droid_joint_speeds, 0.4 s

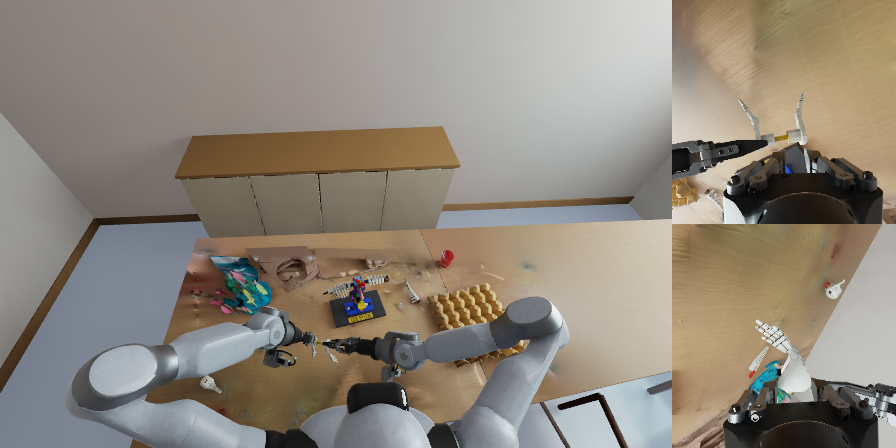R joints 40 48 -108 126 -46 -18 0, 364 87 189, 30 85 -42, -43 52 74, 38. L joints -93 -45 138 -131 37 -22 11, 371 144 217, 27 -33 -91, 37 90 -22, 22. Camera -54 53 1290, 66 -1 -75, -4 -100 -2

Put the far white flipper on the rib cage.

[0.00, 0.00, 0.00, 0.00, 0.00, 0.00, 0.00, 1.00, 0.03, -0.03, -0.02, 0.01, -0.03, 0.01, 0.02, 0.76]
